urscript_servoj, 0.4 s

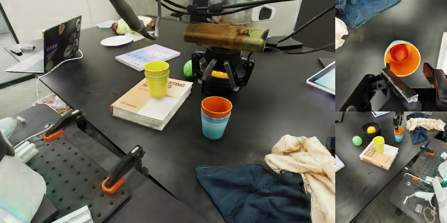R joints -37 15 20 -141 -10 154 -23, 463 -126 135, 0 2 -100, -24 97 2, 65. Camera 53 -320 401, 60 53 -59, 65 -76 -2
servoj([-0.6464, 0.2560, 0.3524, -2.4524, -0.1721, 2.6811, -0.4049])
rq_move(69)

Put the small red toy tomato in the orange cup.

servoj([-0.6434, -0.1317, 0.4396, -2.5383, 0.0769, 2.4064, -0.5362])
rq_move(0)
